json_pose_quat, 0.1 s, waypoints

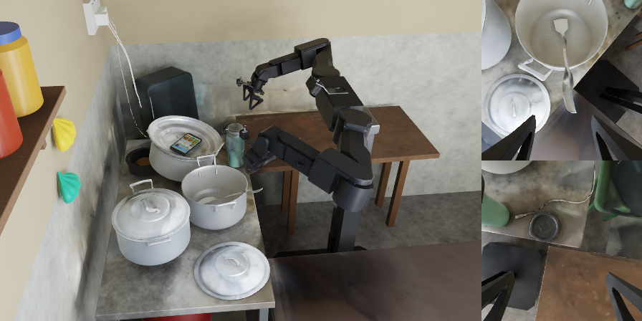R 295 -463 210, 41 8 -91, 18 -98 0, 100. L 354 259 334, 25 -33 -91, -75 -66 3, 59. Camera 525 1575 1268, -8 -82 -56, -100 9 0
{"right": {"position": [0.295, -0.463, 0.210], "rotation": [0.021, -0.973, -0.089, -0.213], "gripper": 0.100}, "left": {"position": [0.354, 0.259, 0.334], "rotation": [0.103, 0.891, -0.400, 0.188], "gripper": 0.059}}

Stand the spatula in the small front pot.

{"right": {"position": [0.295, -0.464, 0.209], "rotation": [0.020, -0.974, -0.089, -0.208]}, "left": {"position": [0.353, 0.263, 0.337], "rotation": [0.105, 0.894, -0.391, 0.190], "gripper": 0.060}}
